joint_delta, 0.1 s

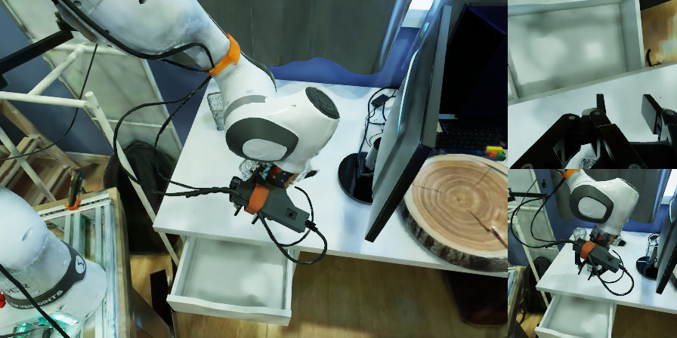R joints 42 15 -41 -136 18 125 -67, 403 21 150, -36 8 -93, -75 56 34, 41. Camera 303 -320 764, 20 59 -78, 95 -33 0

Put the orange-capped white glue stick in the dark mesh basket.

R519534534575478450512495
